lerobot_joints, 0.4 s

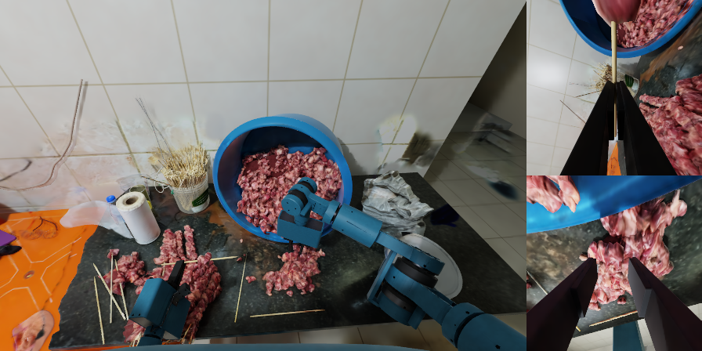R joints 151 -101 25 52 49 -94 -103, 525 -124 80, 0 0 -100, -37 -93 0, 31. L joints -70 -71 159 -110 103 66 -24, 393 227 199, 100 -8 0, -3 -34 -94, 2. Torso joints 317. Base. Camera 60 0 798, 77 -1 -63, 0 -100 1
{"right_j1.pos": 150.8, "right_j2.pos": -101.0, "right_j3.pos": 25.3, "right_j4.pos": 52.4, "right_j5.pos": 48.5, "right_j6.pos": -93.8, "right_j7.pos": -102.9, "right_grip.pos": 44, "left_j1.pos": -70.4, "left_j2.pos": -71.3, "left_j3.pos": 159.3, "left_j4.pos": -110.1, "left_j5.pos": 103.5, "left_j6.pos": 66.3, "left_j7.pos": -24.1, "left_grip.pos": 3, "t1.pos": 317.0, "forward.pos": 0.0, "left.pos": 0.0, "turn_left.pos": 0.0}

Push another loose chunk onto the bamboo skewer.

{"right_j1.pos": 148.7, "right_j2.pos": -100.5, "right_j3.pos": 24.3, "right_j4.pos": 51.7, "right_j5.pos": 47.4, "right_j6.pos": -90.5, "right_j7.pos": -104.0, "right_grip.pos": 44, "left_j1.pos": -70.4, "left_j2.pos": -71.3, "left_j3.pos": 159.3, "left_j4.pos": -110.1, "left_j5.pos": 103.5, "left_j6.pos": 66.3, "left_j7.pos": -24.1, "left_grip.pos": 0, "t1.pos": 317.0, "forward.pos": 0.0, "left.pos": 0.0, "turn_left.pos": 0.0}
